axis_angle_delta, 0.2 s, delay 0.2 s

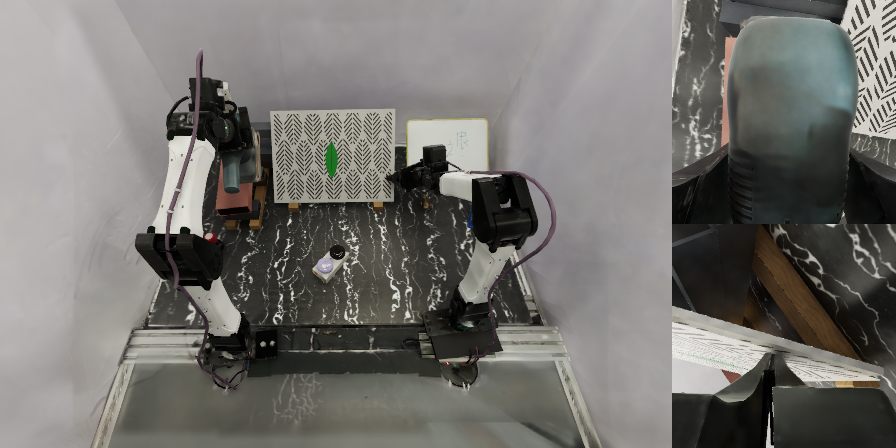R 480 -206 84, 71 31 -63, -61 -19 -77, 0. L 470 265 301, 74 6 -67, 7 -100 0, 69. Camera -150 46 852, 52 -4 -86, -11 -99 -2

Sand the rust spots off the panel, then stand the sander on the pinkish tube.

right position: 1.2 -0.3 -0.3; rotation: -0.47 -0.59 -0.66 2.3
left position: 0.8 4.2 -2.5; rotation: -0.09 0.87 -0.48 8.3; gripper: 2.8
